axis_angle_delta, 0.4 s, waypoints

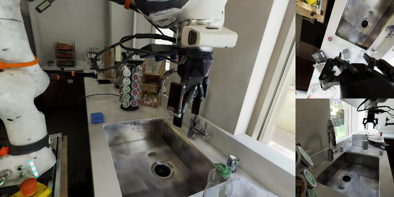R 403 -370 293, 4 -1 -100, 93 36 3, 88. Camera 155 -610 452, 46 83 -32, 89 -46 7

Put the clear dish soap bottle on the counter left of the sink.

position: 2.4 -9.6 -0.1; rotation: 0.06 0.19 -0.98 11.9; gripper: 8.8
